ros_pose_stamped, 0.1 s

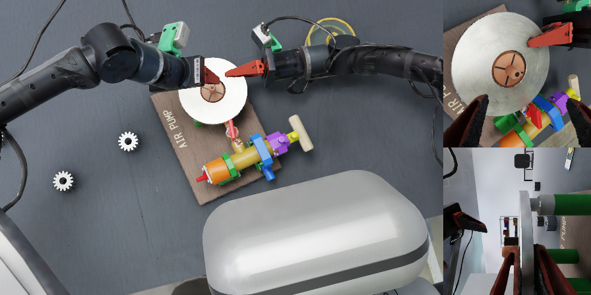R 461 -29 98, 8 100 0, 0 0 -100, 8. L 437 43 178, -5 -51 -86, -27 -82 51, 62. Camera 166 75 1037, 17 -5 -98, -26 -96 0
right_pose: {position: {x: 0.4613, y: -0.0290, z: 0.0981}, orientation: {x: -0.706, y: 0.030, z: -0.029, w: 0.707}}
right_gripper: {position: 0.0077}
left_pose: {position: {x: 0.4373, y: 0.0433, z: 0.1779}, orientation: {x: 0.954, y: -0.135, z: 0.012, w: 0.266}}
left_gripper: {position: 0.0617}

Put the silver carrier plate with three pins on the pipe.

right_pose: {position: {x: 0.4614, y: -0.0294, z: 0.0918}, orientation: {x: -0.710, y: 0.030, z: -0.032, w: 0.703}}
right_gripper: {position: 0.0000}
left_pose: {position: {x: 0.4372, y: 0.0431, z: 0.1778}, orientation: {x: 0.954, y: -0.136, z: 0.012, w: 0.266}}
left_gripper: {position: 0.0625}
